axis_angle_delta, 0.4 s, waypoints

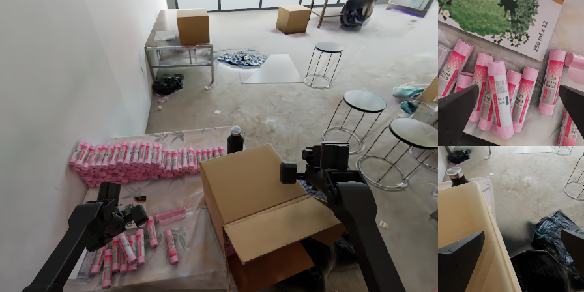R 356 -292 296, 80 -2 -60, -3 -100 -1, 86. L 239 314 103, 24 8 -97, 52 -85 6, 86. Camera -61 -25 819, 71 1 -71, 0 -100 -1

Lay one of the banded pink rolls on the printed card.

right rotation: -0.03 -1.00 0.02 0.1
left position: -3.7 0.4 -2.8; rotation: -0.14 0.70 0.70 10.8
